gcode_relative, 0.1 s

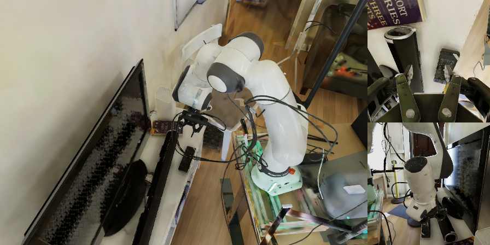R 314 340 119, -27 31 -91, -31 -92 -22, 62. Camera -472 417 1223, 62 -5 -79, -8 -100 0

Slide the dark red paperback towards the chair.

G91 G1 X22.8 Y2.4 Z-6.1 A1.1 B-4.4 C1.1 S56.7
